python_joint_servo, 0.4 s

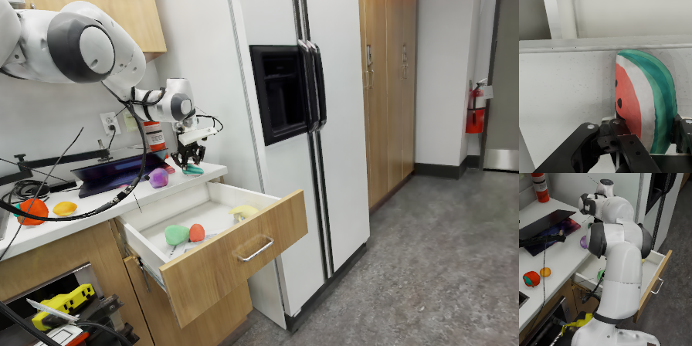R joints 24 51 16 -71 -4 128 -52, 624 481 214, 1 21 -98, -100 3 0, 39. Camera 185 -437 458, 62 73 -29, 72 -68 -15
arm.servo_j([0.421, 0.891, 0.283, -1.237, -0.068, 2.233, -0.910])
arm.gripper.move(0.039)

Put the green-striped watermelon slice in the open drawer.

arm.servo_j([0.419, 0.880, 0.283, -1.245, -0.064, 2.225, -0.908])
arm.gripper.move(0.000)
